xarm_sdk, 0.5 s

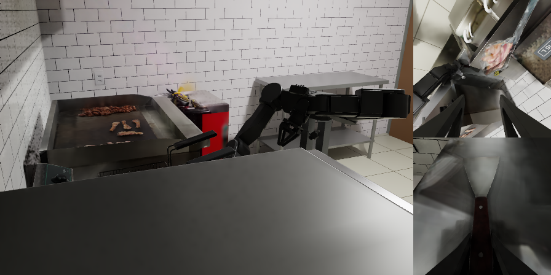R 738 -187 14, 79 -29 -54, -34 -94 1, 24. L 592 168 487, 47 -25 -85, 88 26 40, 44. Base. Camera 1744 897 995, -67 -66 -34, -70 71 0
right.set_servo_cartesian([737.8, -186.5, 13.5, 179.0, -57.3, -19.2])
right.set_gripper_position(204)
left.set_servo_cartesian([592.0, 167.7, 486.6, 154.6, 20.1, 97.3])
left.set_gripper_position(375)
base.move(0.0, 0.0, 0.0)

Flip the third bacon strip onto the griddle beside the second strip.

right.set_servo_cartesian([738.2, -184.7, 12.5, 179.4, -57.2, -19.8])
right.set_gripper_position(423)
left.set_servo_cartesian([592.1, 167.5, 486.4, 154.6, 20.1, 97.4])
left.set_gripper_position(378)
